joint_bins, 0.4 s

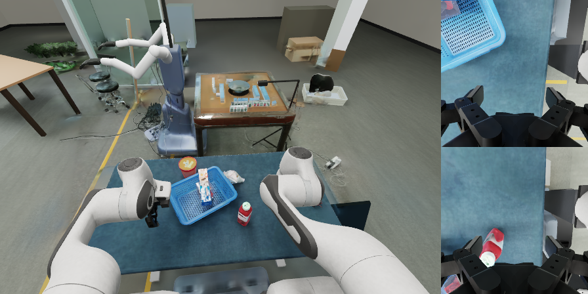R joints 0 -41 -1 -154 0 112 46, 323 -251 303, -3 1 -100, -100 2 3, 85. L joints 0 -41 1 -155 0 113 45, 323 257 299, -2 -1 -100, -100 -2 2, 85. Camera -45 18 1063, 69 -5 -72, -7 -100 0

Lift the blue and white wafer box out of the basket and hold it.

128 128 128 128 128 128 128 255 113 159 133 144 122 136 161 255
